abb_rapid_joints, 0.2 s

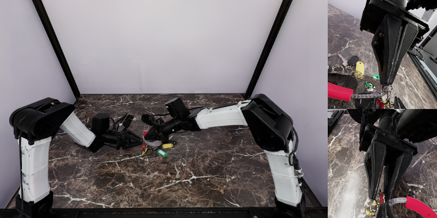R joints 50 122 82 0 -39 -25, 292 72 95, -6 86 -50, 100 4 -6, 2. L joints -23 119 42 55 73 -8, 285 105 74, -12 -99 -11, -87 5 49, 19. Camera -171 2 656, 76 0 -65, -1 -100 0
T_ROB_R: MoveAbsJ [50.1,122.0,81.8,0.0,-39.3,-24.5], vmax, fine, tool0;
T_ROB_R: g_MoveTo 1.6;
T_ROB_L: MoveAbsJ [-22.6,118.6,42.0,54.9,72.8,-7.9], vmax, fine, tool0;
T_ROB_L: g_MoveTo 19.3;

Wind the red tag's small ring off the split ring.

T_ROB_R: MoveAbsJ [50.0,122.0,81.7,-0.2,-39.5,-24.8], vmax, fine, tool0;
T_ROB_R: g_MoveTo 0.0;
T_ROB_L: MoveAbsJ [-22.4,118.2,41.8,54.8,72.5,-7.7], vmax, fine, tool0;
T_ROB_L: g_MoveTo 18.0;
